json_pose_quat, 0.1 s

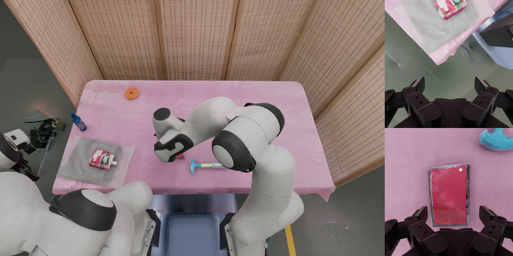R 353 126 55, -1 -2 -100, -99 -13 1, 85. L 132 616 291, 0 0 -100, -65 -76 0, 85. Camera -147 2 1131, 51 1 -86, 4 -100 2
{"right": {"position": [0.353, 0.126, 0.055], "rotation": [0.011, 0.753, -0.658, 0.001], "gripper": 0.085}, "left": {"position": [0.132, 0.616, 0.291], "rotation": [0.000, -0.939, 0.344, 0.001], "gripper": 0.085}}

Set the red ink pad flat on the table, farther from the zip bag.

{"right": {"position": [0.360, 0.117, 0.055], "rotation": [-0.001, 0.755, -0.656, -0.001]}}
